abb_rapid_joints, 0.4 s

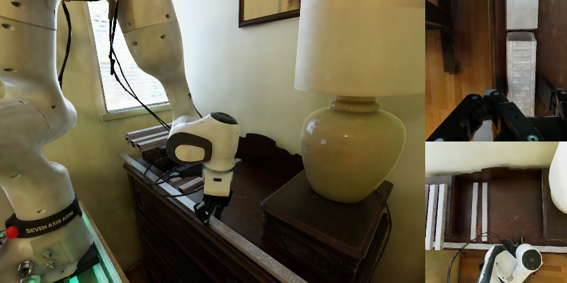R joints -44 16 16 -151 12 163 50, 360 -171 4, 0 16 -99, 100 0 0, 46. Camera 5 -563 463, 64 69 -35, 73 -68 -1
MoveAbsJ [-44.1,16.0,15.7,-151.4,12.4,162.7,50.2], vmax, fine, tool0;
g_MoveTo 46.2;

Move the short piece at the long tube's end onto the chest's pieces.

MoveAbsJ [-43.3,15.7,15.0,-151.5,11.8,162.4,50.9], vmax, fine, tool0;
g_MoveTo 2.8;
